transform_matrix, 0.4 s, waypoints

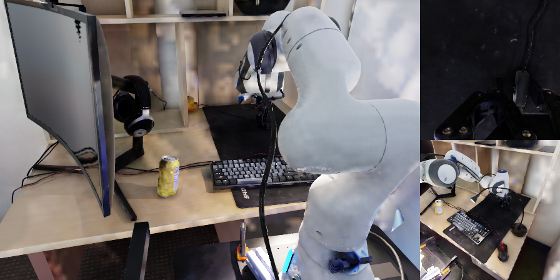R 786 -138 29, 18 -7 -98, 80 -58 19, 39. Camera -343 291 579, 87 -14 -47, -16 -99 0
matrix: 0.579 0.796 0.177 0.786 0.814 -0.576 -0.074 -0.138 0.043 0.187 -0.981 0.029; gripper: 0.039

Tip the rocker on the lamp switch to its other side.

matrix: 0.585 0.788 0.190 0.795 0.809 -0.584 -0.070 -0.141 0.056 0.195 -0.979 0.028; gripper: 0.000
